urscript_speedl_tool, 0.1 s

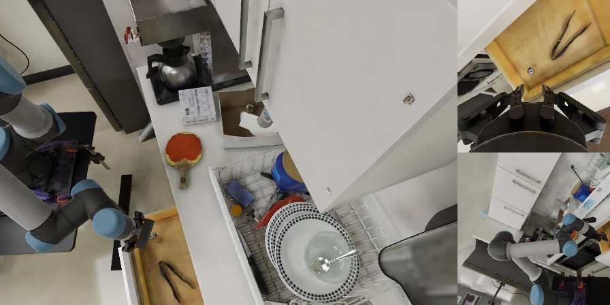R -320 1074 220, 1 99 10, -23 10 -97, 42. Camera 1076, 0 89 46, 100 0 0

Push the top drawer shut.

speedl(in_tool([-0.063, 0.004, -0.001, 0.02, 0.08, -0.32]), a=5)
rq_move(146)
